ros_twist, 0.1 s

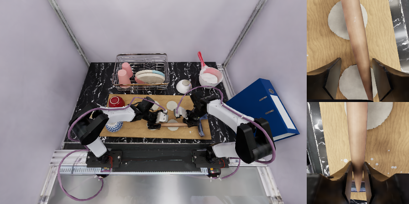R 185 -194 61, -9 43 -90, 100 0 -10, 20. L 195 -19 43, -11 -75 -65, -98 20 -6, 56. Camera -121 11 854, 51 1 -86, 0 -100 -1

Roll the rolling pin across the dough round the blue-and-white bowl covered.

right_twist: {linear: {x: -0.015, y: -0.004, z: -0.028}, angular: {x: -0.03, y: 0.05, z: -0.02}}
right_gripper: {position: 0.009}
left_twist: {linear: {x: -0.013, y: -0.005, z: 0.008}, angular: {x: -0.02, y: 0.00, z: -0.07}}
left_gripper: {position: 0.055}
